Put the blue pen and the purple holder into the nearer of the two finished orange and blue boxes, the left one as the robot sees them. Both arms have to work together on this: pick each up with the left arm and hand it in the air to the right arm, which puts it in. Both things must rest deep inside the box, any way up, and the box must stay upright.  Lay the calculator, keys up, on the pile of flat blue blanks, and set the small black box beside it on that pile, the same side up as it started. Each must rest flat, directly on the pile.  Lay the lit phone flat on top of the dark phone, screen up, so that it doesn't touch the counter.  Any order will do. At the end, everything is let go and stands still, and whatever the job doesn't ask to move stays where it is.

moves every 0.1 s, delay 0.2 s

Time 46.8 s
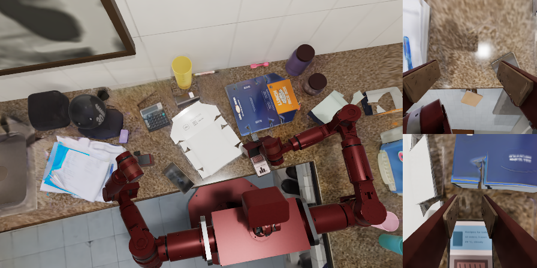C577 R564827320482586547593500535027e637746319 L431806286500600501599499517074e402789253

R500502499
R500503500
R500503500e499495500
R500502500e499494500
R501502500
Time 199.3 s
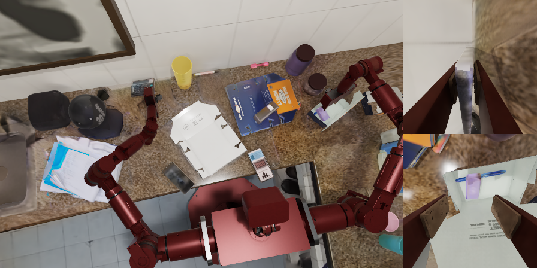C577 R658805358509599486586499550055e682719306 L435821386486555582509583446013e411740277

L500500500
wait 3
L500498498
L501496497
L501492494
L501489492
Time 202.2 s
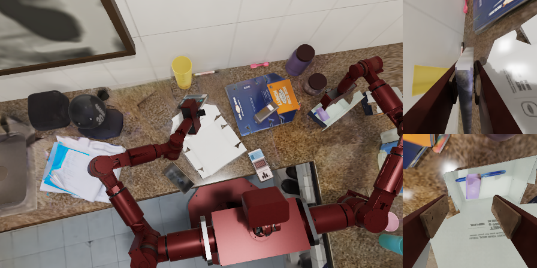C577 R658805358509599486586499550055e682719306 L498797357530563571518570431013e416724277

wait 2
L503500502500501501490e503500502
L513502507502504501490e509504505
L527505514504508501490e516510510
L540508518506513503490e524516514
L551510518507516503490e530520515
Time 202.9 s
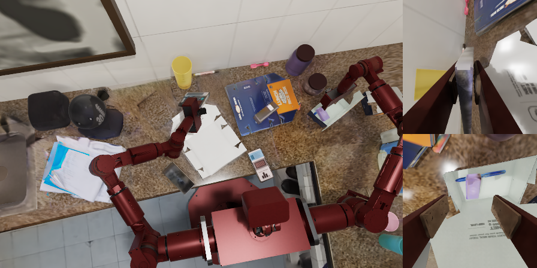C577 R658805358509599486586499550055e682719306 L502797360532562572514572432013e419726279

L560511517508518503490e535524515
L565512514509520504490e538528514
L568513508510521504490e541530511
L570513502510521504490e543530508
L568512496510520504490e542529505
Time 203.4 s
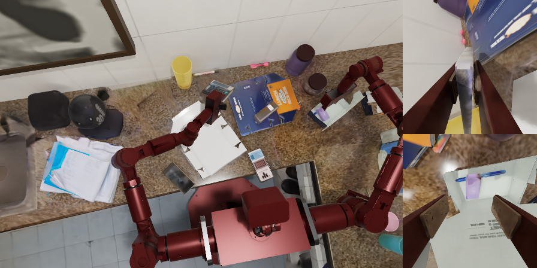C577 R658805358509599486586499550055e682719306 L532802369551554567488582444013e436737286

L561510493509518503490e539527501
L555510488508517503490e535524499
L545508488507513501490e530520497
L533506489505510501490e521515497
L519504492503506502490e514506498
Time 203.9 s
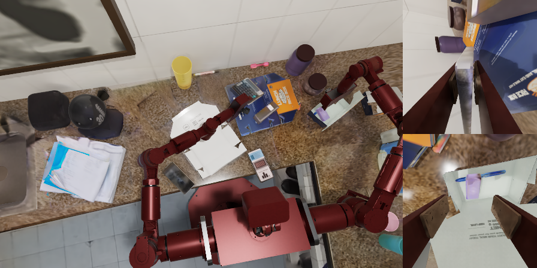C577 R658805358509599486586499550055e682719306 L564807366569546556466589468013e456751288

L507501497e505501499
hold
hold
hold
hold
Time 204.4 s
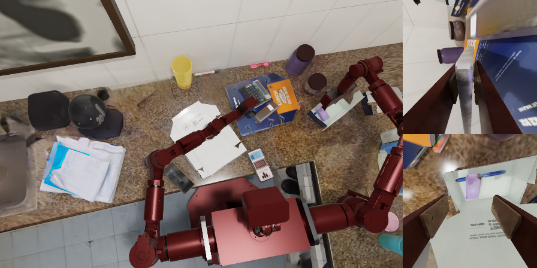C577 R658805358509599486586499550055e682719306 L571809364572545552463589474013e461755287

hold
L500503501
L500507500
L500508500500501499490
L500508500
L500510500
L500510500
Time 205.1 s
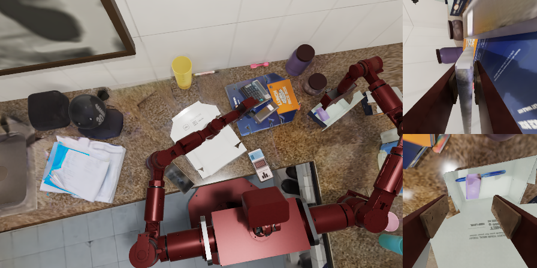C577 R658805358509599486586499550055e682719306 L571811364573545552463589474013e462758286

L500509499
L500509499
L501506500500500500514
L501502500500500500513
hold
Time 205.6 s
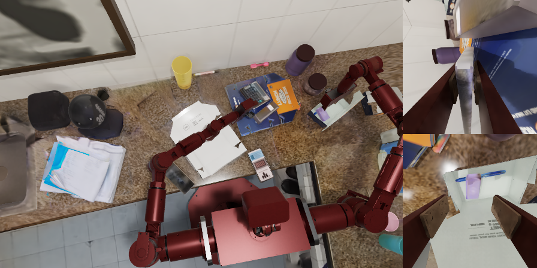C577 R658805358509599486586499550055e682719306 L571816364573545552463589474017e462763285

hold
hold
hold
L498504499499500502516
L497509498497500504516
L497510499497500504500
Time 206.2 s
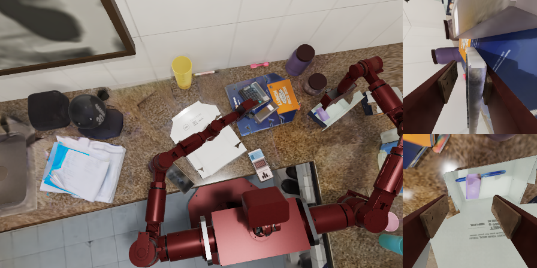C577 R658805358509599486586499550055e682719306 L571816364572545552463589474033e463763285

L498511498498500504500
L498510498498500503500
L498510498497500503500
L494506496
L490502494
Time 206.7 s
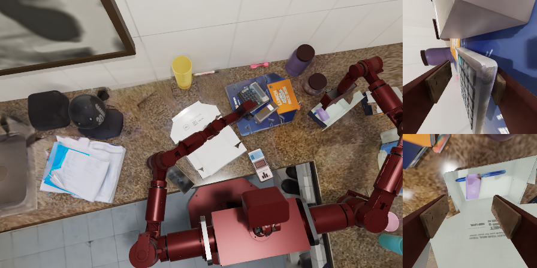C577 R658805358509599486586499550055e682719306 L569822363569553549457585470042e465758286

L489500493
L489500493
L489500493
L489500493
L489500494
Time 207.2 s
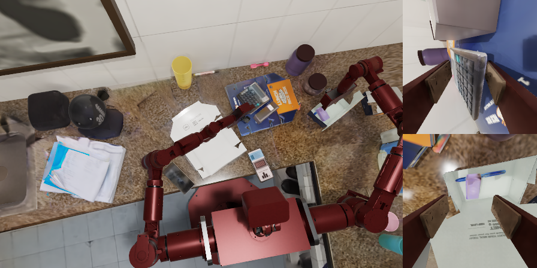C577 R658805358509599486586499550055e682719306 L566823360569554548456584469042e460756287

L490500493
L494490496
L498480500
L500464501
L500452501
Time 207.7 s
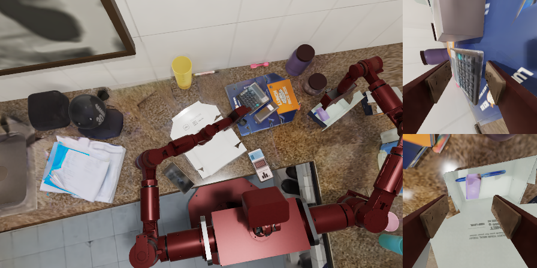C577 R658805358509599486586499550055e682719306 L561820356569554548456584469042e453753287

L499470501
L499492501
hold
hold
hold
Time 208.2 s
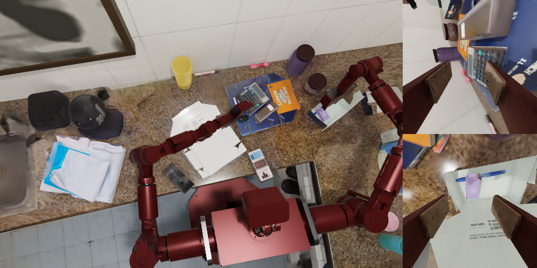C577 R658805358509599486586499550055e682719306 L561806357569554549456584470042e452741288

L503503494500501499500e498505500
L511512477498505497500e494518500
L521519456495509494500e489534499
L527520439494512490500e484548495
L528514430495513487500e480560489
L524504428496512484500e479568481
L518490433497509481500e479571473
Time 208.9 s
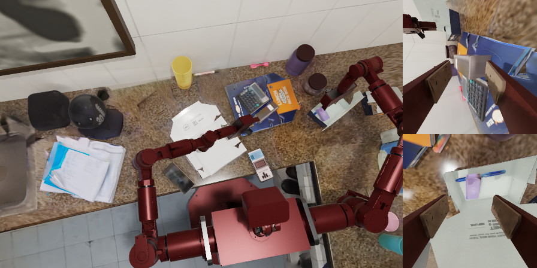C577 R658805358509599486586499550055e682719306 L569813340579549537460587470042e448753287

L508481444499505481500e480569465
L498478456502502482500e482563459
L489476470503499484500e484554458
L485481479503497488500e487543460
L486487488502496492500e491530468
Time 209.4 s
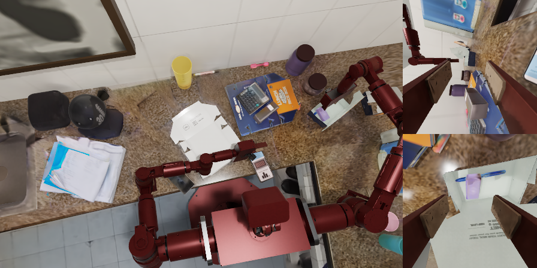C577 R658805358509599486586499550055e682719306 L575804306596517523488596476043e436791270

L490493495501497495500e495516481
L496498498e498506493
hold
hold
hold
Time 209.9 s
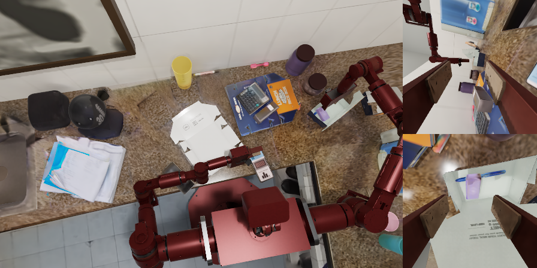C577 R658805358509599486586499550055e682719306 L570798301596506528501598478043e432804257

hold
L500503496501500500500e500503496
L500509486503500500500e501514484
L500515473505500499500e503525468
L500519463506498499500e504533452
L500520456507497500500e506534441
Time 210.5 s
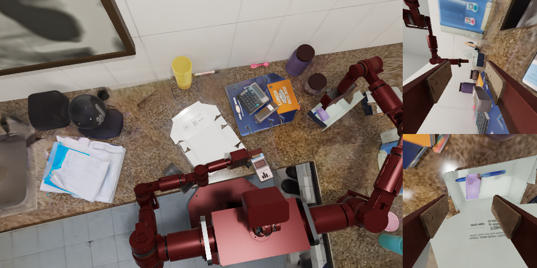C577 R658805358509599486586499550055e682719306 L570801297596505529500598483043e433808252

L498519454507496500500e507530434
L497516457506496500500e507524433
L497513462506496501500e506516439
L497509470504496501500e505509451
L497505482502497501500e503504470
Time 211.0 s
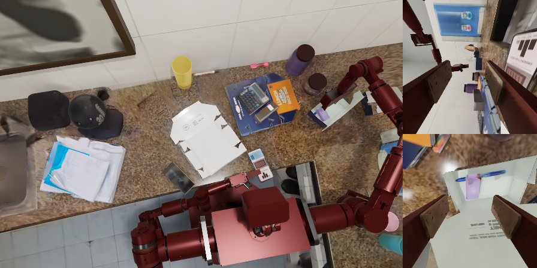C577 R658805358509599486586499550055e682719306 L569810275594500535501600498043e435823222

L499502493e501501489
hold
hold
hold
hold
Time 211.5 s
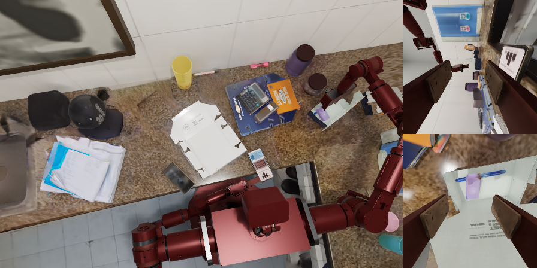C577 R658805358509599486586499550055e682719306 L568812268593500538500600501043e437825209

L500506500500500500494
L501512500500500500494
L501508500
L501508500
L500512500
L500508499
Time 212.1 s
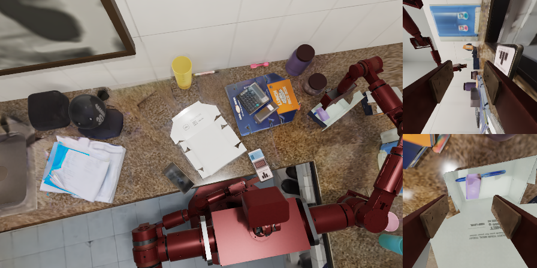C577 R658805358509599486586499550055e682719306 L568816269593500538499600500038e437825207

L501508499
L501512500
L501508500
L501508500
L501512500
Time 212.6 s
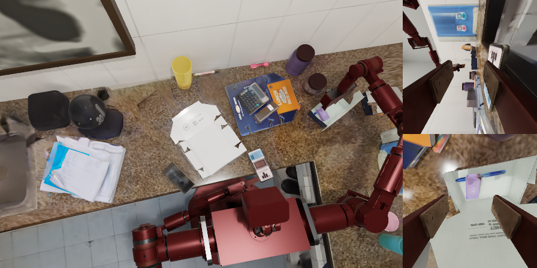C577 R658805358509599486586499550055e682719306 L568822269592501538499600500038e439826203

L501508499
L501508499
L500512500
L500508500
L501508500
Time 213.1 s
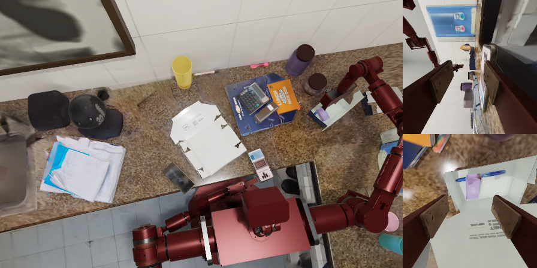C577 R658805358509599486586499550055e682719306 L568826269593500538499600501038e441826200

L501513500
L501509500
L501508500
L501512500
L501508499
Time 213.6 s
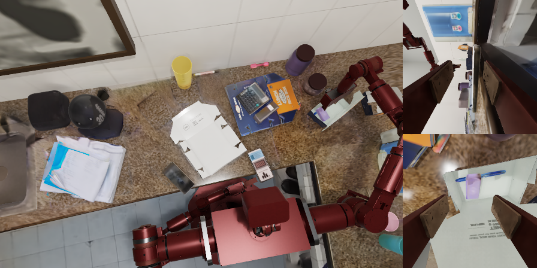C577 R658805358509599486586499550055e682719306 L568832269593500538499600501038e444826198

L505503502
L509503504
L510503505
L509502504
L506501503
